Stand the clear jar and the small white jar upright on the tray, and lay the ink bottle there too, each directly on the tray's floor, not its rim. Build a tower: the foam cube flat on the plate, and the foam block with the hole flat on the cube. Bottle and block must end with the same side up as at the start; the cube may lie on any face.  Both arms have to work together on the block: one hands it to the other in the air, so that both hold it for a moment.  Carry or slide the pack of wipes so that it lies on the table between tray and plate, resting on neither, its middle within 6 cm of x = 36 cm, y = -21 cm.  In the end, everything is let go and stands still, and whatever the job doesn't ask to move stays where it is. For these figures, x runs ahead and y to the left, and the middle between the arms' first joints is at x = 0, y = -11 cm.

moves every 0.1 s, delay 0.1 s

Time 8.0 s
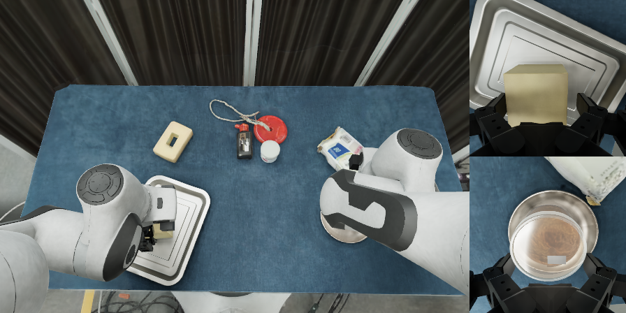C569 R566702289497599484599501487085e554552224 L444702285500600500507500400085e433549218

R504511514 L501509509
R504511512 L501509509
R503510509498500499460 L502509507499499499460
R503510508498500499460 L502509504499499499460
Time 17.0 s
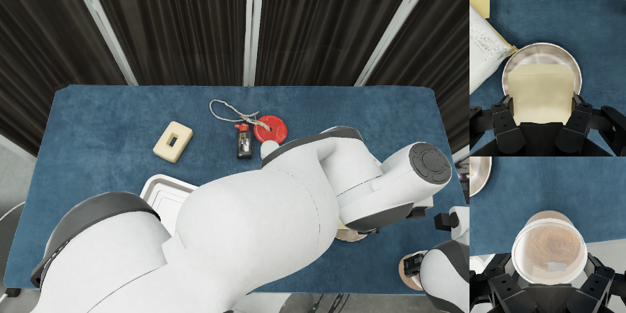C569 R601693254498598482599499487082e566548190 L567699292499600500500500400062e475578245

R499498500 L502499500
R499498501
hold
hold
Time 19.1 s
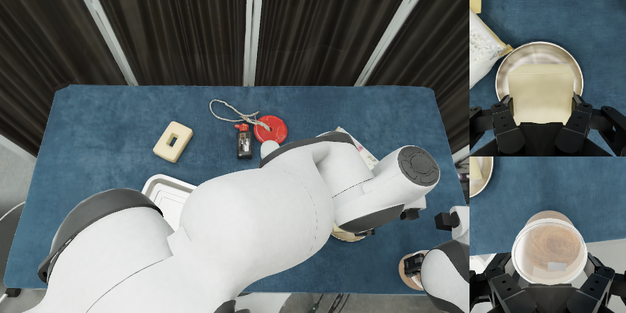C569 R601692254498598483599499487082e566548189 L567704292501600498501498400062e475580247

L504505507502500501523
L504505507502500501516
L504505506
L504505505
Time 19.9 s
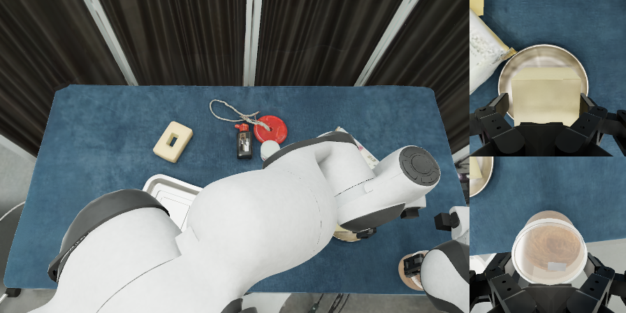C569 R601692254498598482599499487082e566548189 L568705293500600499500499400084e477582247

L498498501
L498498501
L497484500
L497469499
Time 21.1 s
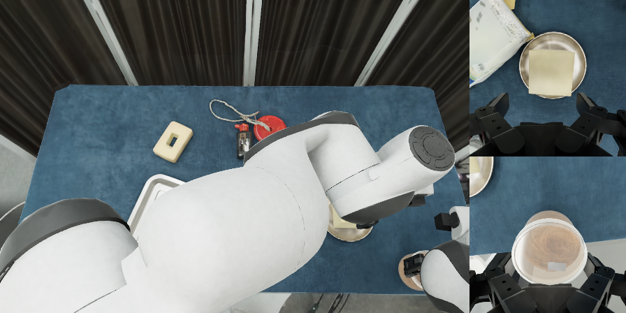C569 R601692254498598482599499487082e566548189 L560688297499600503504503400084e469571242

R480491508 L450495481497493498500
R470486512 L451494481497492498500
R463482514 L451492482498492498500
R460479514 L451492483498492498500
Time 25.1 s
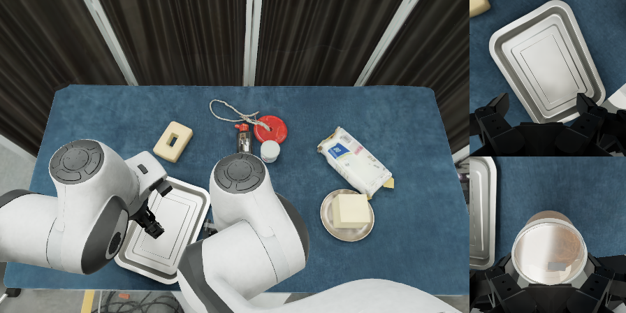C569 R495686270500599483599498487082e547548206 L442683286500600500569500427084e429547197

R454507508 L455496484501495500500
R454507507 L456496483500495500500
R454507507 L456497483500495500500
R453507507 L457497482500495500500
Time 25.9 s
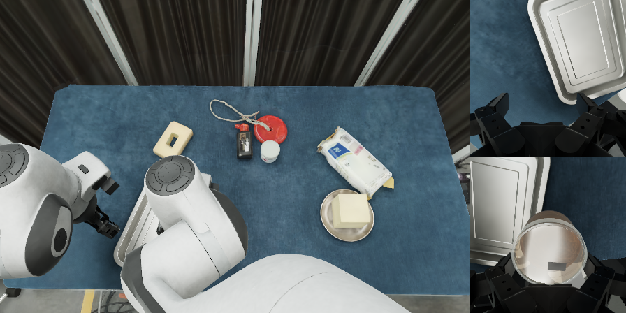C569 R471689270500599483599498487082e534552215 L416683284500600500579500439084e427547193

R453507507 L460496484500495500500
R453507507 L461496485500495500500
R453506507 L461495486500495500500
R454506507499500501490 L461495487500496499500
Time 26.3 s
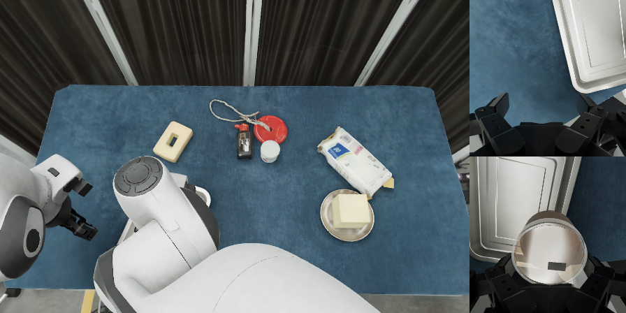C569 R460690270499599483599499487082e529554219 L406682283500600500583500444084e426547193

R454505508 L460496487500496499500
R467504508 L472498489
R470504508 L474499489499497500500
R474504508 L477500490
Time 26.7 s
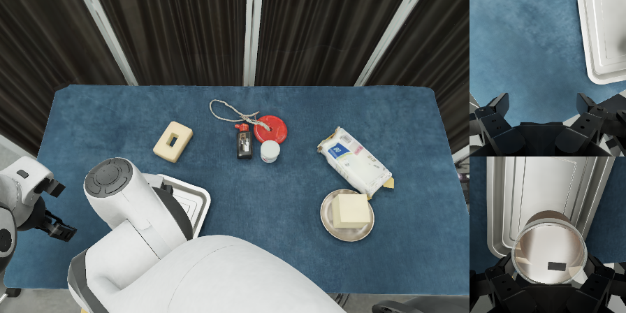C569 R448692270498599483599500487082e523558223 L395681281500600501586501449084e426547192

R475503507 L478501490498498500500
R481501507 L482502491
R485504507 L483503491498499499500
R489505507 L485505492
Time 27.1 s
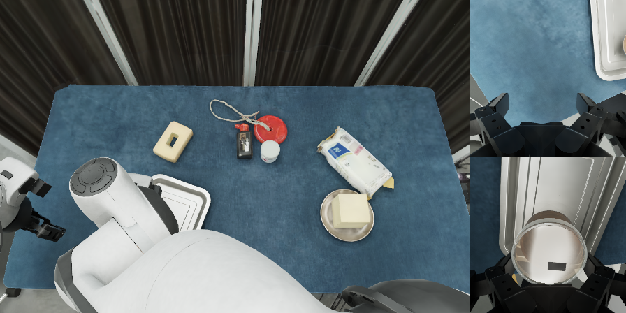C569 R442693270498598482599500487082e520560225 L390680281499600502588501452084e425547192

R491506507 L486505492498500499500
R492507507 L486505492
R491507507 L487505492498500499500
R491506507 L487505492
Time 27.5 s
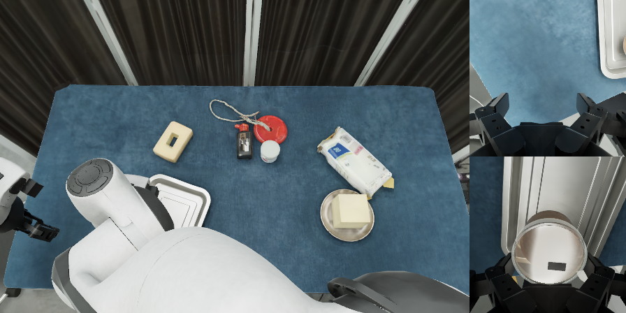C569 R441696270498598482599499487082e518562226 L387680280500600502588501453084e425547193

R490506508 L487505492498500499500
R491504508 L490505492
R493502508 L493505493
R494500508 L496505493
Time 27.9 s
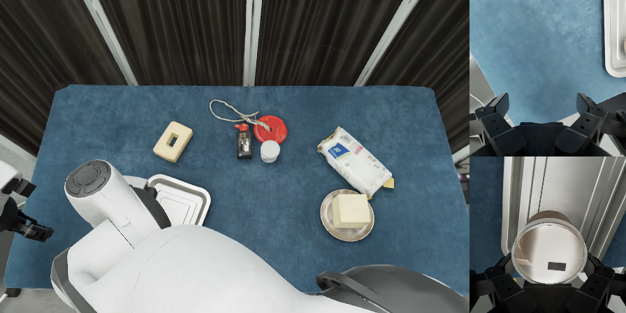C569 R440698270499598481599499487082e516563227 L384680280500600502589501455084e424547193

R495499508 L498505493
R495498508 L498505493
R495498508 L498505493
R495499507 L498504494
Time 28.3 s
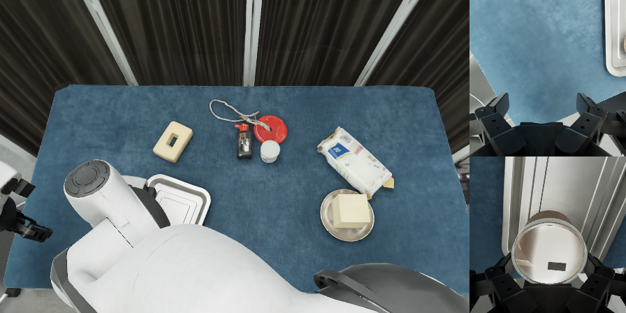C569 R439698271499598482599499487082e516563227 L383680280500600501589501454084e424547194

R497500506 L499503496
R499501503 L501502498
R500501502 L502500500
L503500501
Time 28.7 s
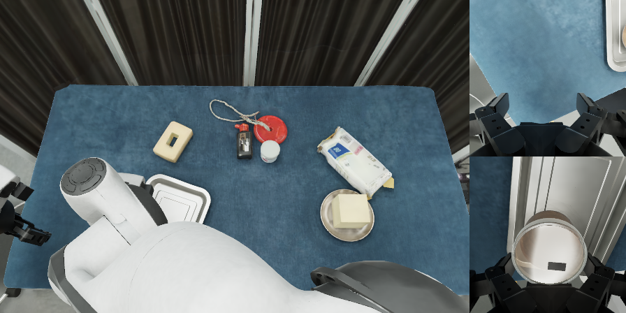C569 R438697272499598483599499487082e516564228 L382681278500600500588500453084e424547195

L502499501
L502499501
hold
hold
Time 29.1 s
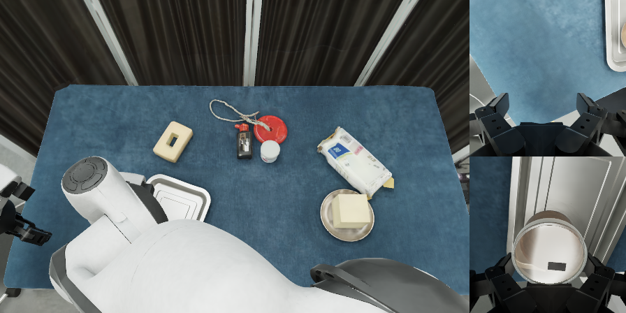C569 R438698273498598482599499487082e516564228 L383681278500600500588500453084e424547195

hold
hold
hold
hold
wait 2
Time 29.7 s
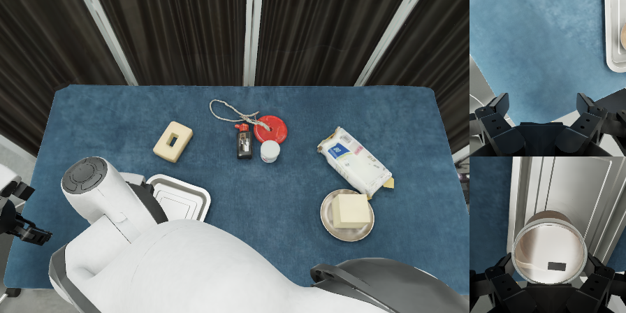C569 R438698272498598482599499487082e516564228 L383681278500600500588500453084e424547195

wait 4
R501508500
R501516500
R501521500
R500524501
R499521502
R498515502
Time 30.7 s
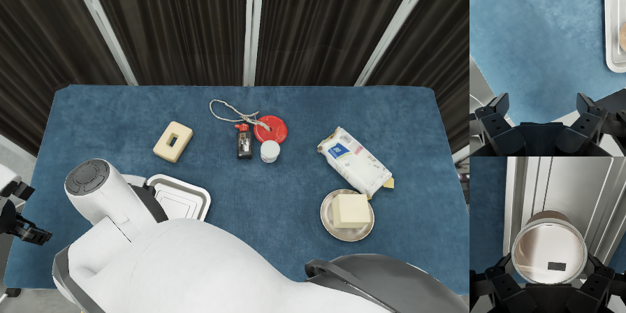C569 R439701272499598482599498487082e515565229 L383681278501600500589500454084e424547195

R498510503501499501514
R497506503
R498506503
R498506503
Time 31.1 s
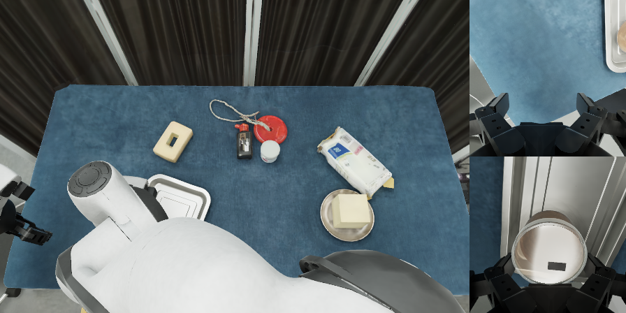C569 R439702272499598482599498487085e514566230 L383681278501600500589500454084e424547195

R498506502
R499506501
R499505501
R500504500
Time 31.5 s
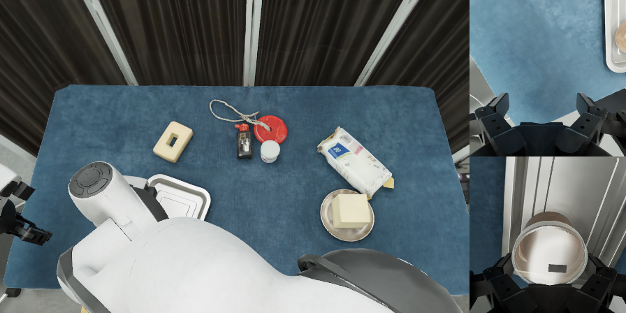C569 R438703272499598482599499487085e514566230 L383681278501600500589500454084e424547195

hold
hold
R499498501
R499490501
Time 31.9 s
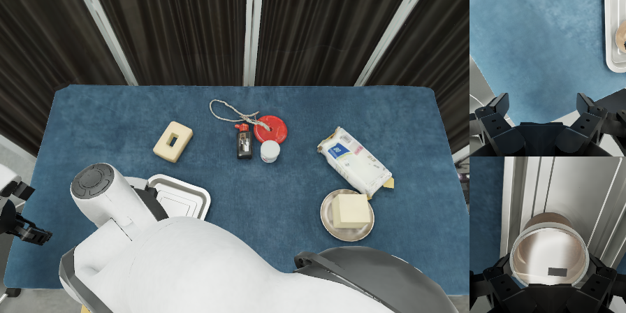C569 R438704272499598482599499488085e513567231 L383681278501600500589500454084e424547195

R500483500
R501468499
R503453498
R509443502
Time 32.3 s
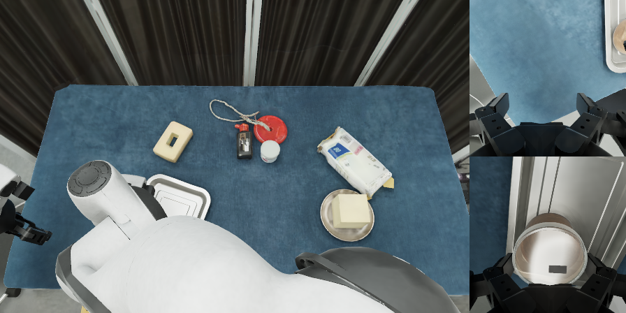C569 R437702273498599483599500488085e514566230 L383681278500600500589500454084e424547195

R515438506
R524452514
R531470519500500499500
R535488523
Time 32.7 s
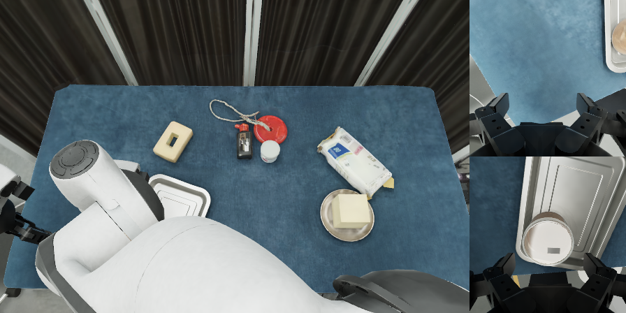C569 R438687277497599484599501488085e519561226 L383681278501600500589500454084e424547195

R537500523500499498500
R537505521501499498500
R536506520
R533505520501498499500
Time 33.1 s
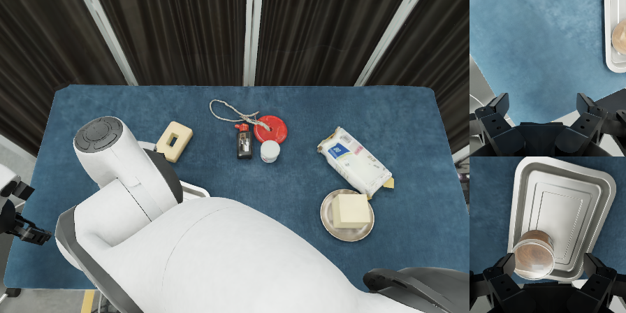C569 R447686286498599485599500489085e522560227 L383681278501600500589500454084e424547195

R531505521502498499500
R530506523
R530506524502498499500
R529507524502498500480
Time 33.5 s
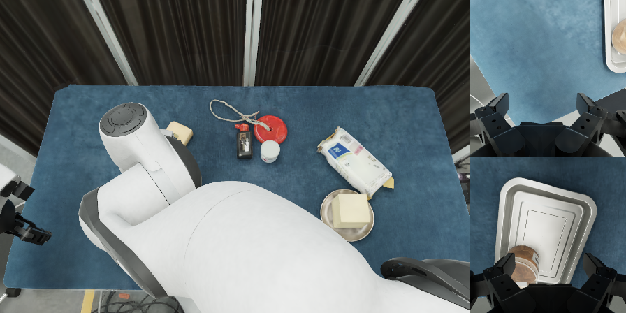C569 R455687294499599486600500491085e524560229 L383681278501600500589500454084e424547195

R529508525502498500480
R529508525502499500481
R529508525502499499495
R528508525502499499500
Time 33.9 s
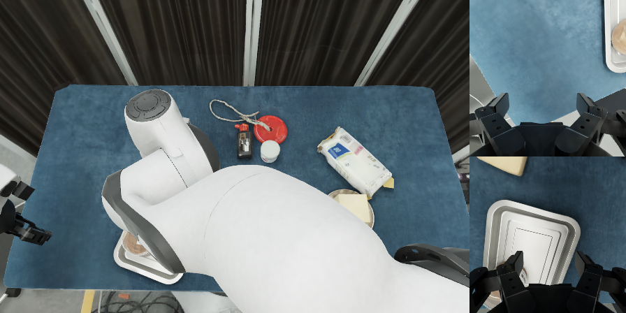C569 R464689303499599489600500493065e526561232 L383681278501600500589500454084e424547195

R527507526502499500500
R525507527502498500500
R525507528
R525507529502498500500
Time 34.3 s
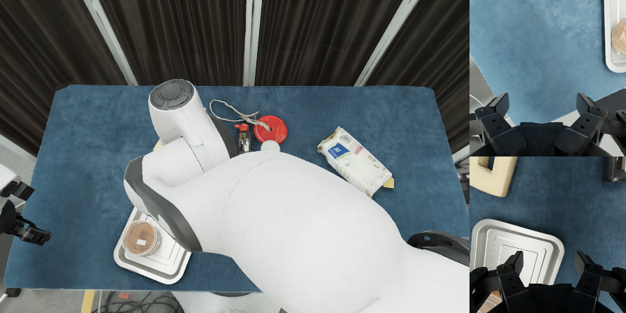C569 R472691310500600491600500494065e527562234 L383681278501600500589500454084e424547195

R525507529
R525507530502499500500
R525507530502499499500
R525507530502499499500
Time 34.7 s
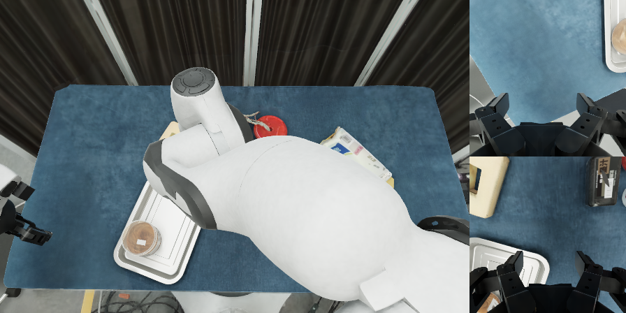C569 R480693319500600493600500496065e528563238 L383681278501600500589500454084e424547195

R524507530502499500500
R524507530502498500500
R525507530
R525507530502499500500
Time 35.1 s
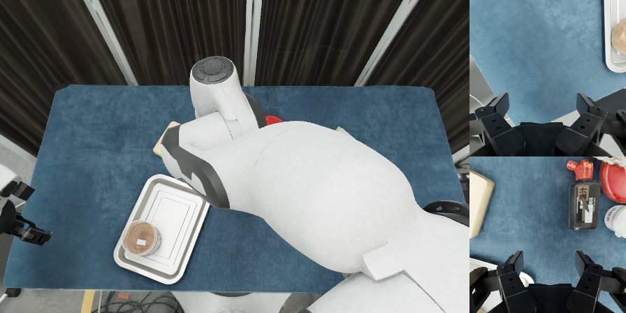C569 R487694327500600495600500498065e530566242 L383681278501600500589500454084e424547195

R524507530502499500500
R517505522
R515504520502499500500
R513504518
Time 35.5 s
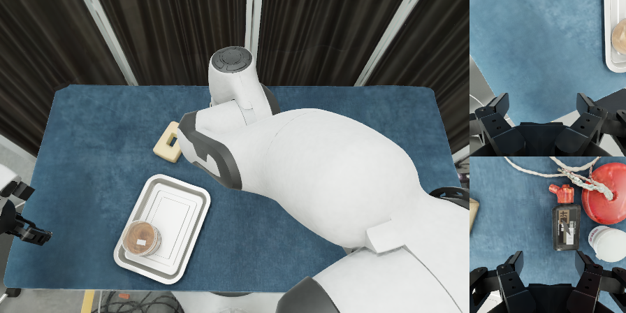C569 R494696335500600497600500499065e531568246 L383681278501600500589500454084e424547195

R513503517e507506510
R510502514e507505508
R509503512501499500500
R507503510
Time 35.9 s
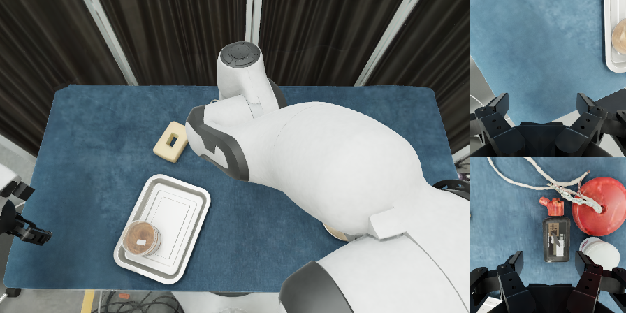C569 R498697340501600498600499500065e532569248 L383681278501600500589500454084e424547195

R505503509
R504503508
R504503509
R505503509
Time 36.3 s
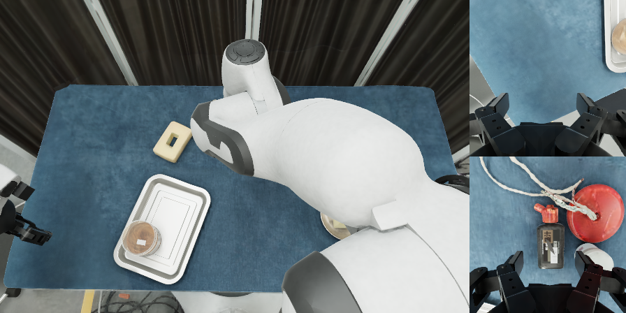C569 R501698342501600499600499501065e533571249 L383681278501600500589500454084e424547195

R505503508501500501500
R503502506
R501501504
hold
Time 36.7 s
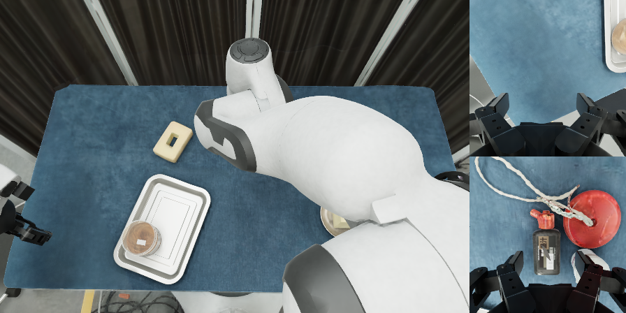C569 R502699344501600499600499501065e533572250 L383681278501600500589500454084e424547195

R499499501
R499499501
hold
R498507501500499500500
R497514502
R497519502
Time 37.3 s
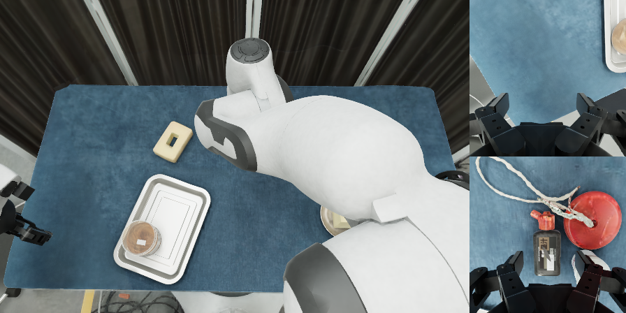C569 R502699344500600500600500501065e533572251 L383681278501600500589500453084e424547195

R497517502
R498516502
R499513502
R500511502
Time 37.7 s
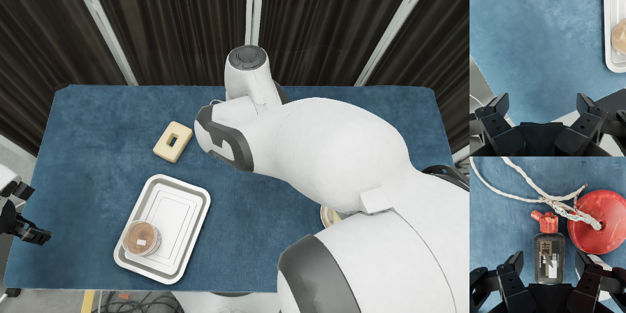C569 R501705344500600499600500502065e532575253 L383681278501600500589500453084e424547195

R500510501
R500509501
R500509501
R500508501
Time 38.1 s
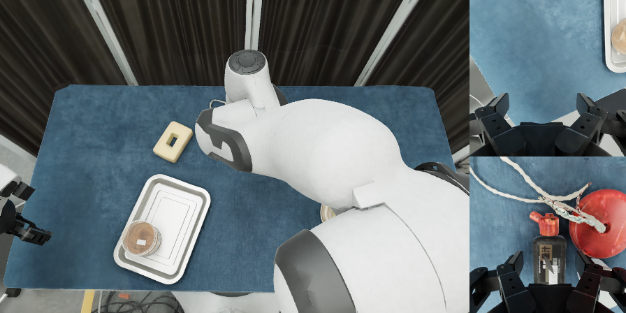C569 R501708345501600499600499502065e532576254 L383681278501600500589500453084e424547195

R500506501
R499503501
hold
hold
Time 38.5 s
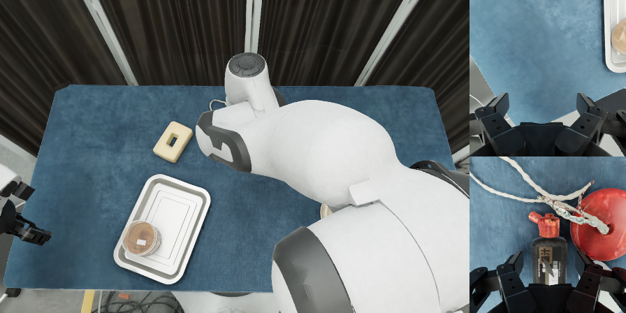C569 R501709345501600499600499502065e532577255 L383681278501600500589500453084e424547195

hold
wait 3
R501500500500499500460
R501500500500499500460
R500500500500499500460
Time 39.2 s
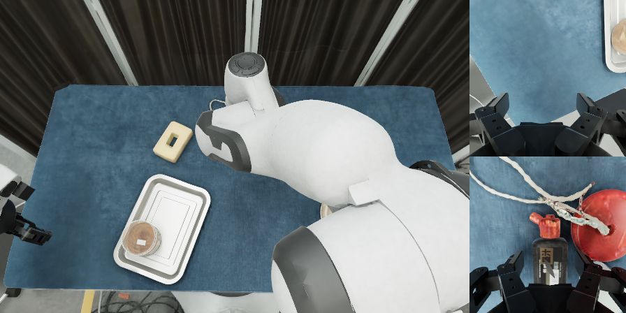C569 R501709345501600500600499502057e531577255 L383681278501600500589500453084e424547195

R500500500500500500460
R500501500500500500460
R500501500500500500460
R500501500500500500460
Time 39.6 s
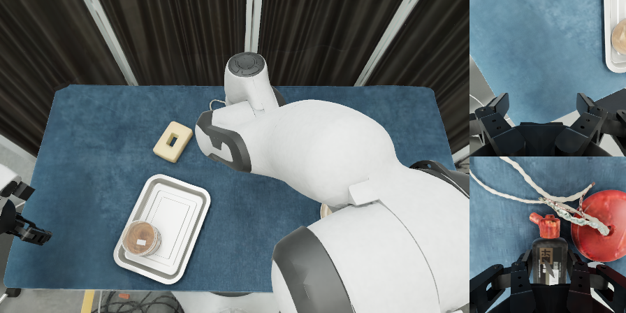C569 R501709345501600500600499502041e532577255 L383681278501600500589500453084e424547195

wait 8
R500479499500502500490
R500457499500504500490
R494446491500508500490
R489439481499513500490
R483448470499515500490
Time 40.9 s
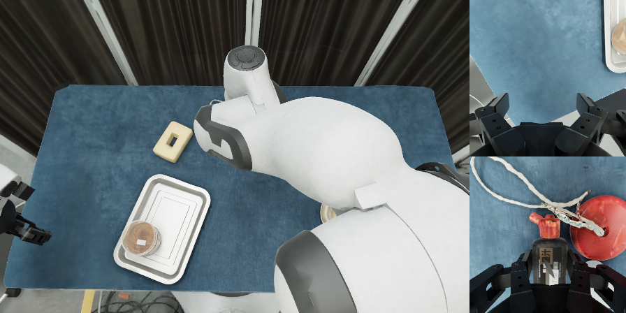C569 R500703346500600501600500500041e532575253 L383681278501600500589500453084e424547195

R479462461498516500490
R477477454498515499490
R478486452498515499490
R480489454498515499490
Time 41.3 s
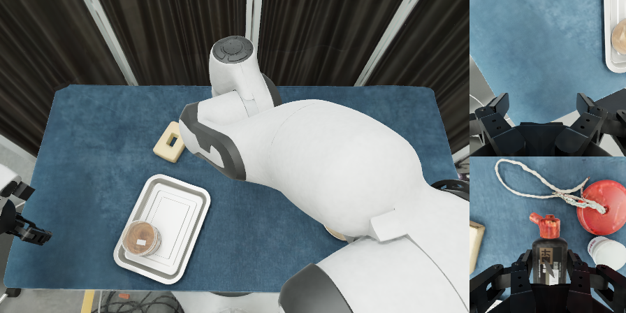C569 R493694340500600501599500488041e531569247 L383681278501600500589500453084e424547195

R482488457499515499490
R483486460500515500490
R483485461501516500490
R483485460501516500490
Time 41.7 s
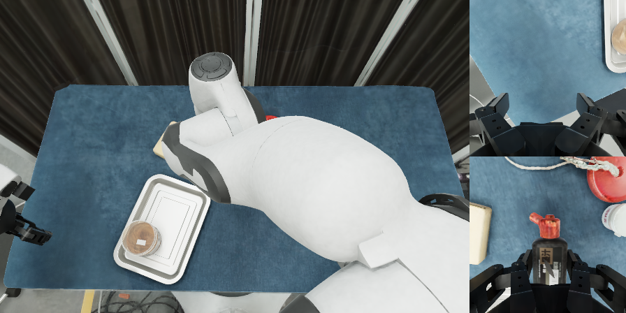C569 R485694331500600499597499476041e529566243 L383681278501600500589500453084e424547195

R483485460501516500490
R483485460500515500490
R483485460500515500490
R483485461500515500490
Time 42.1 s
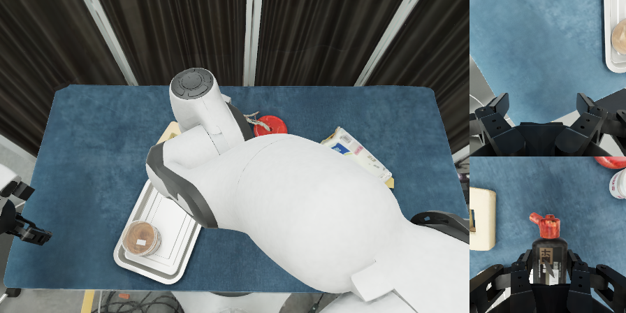C569 R478693322500600499594499465041e527564238 L383681278501600500589500453084e424547195

R483485461501515500490
R483485461501515500490
R484486461501516500490
R485486461501516500490
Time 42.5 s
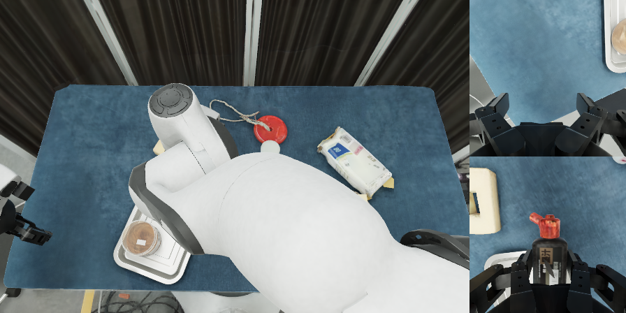C569 R470692313500600499589499454041e526562234 L383681278501600500589500453084e424547195

R485486461501515500490
R485488462501515500490
R485489462501515500490
R487497465501515500490
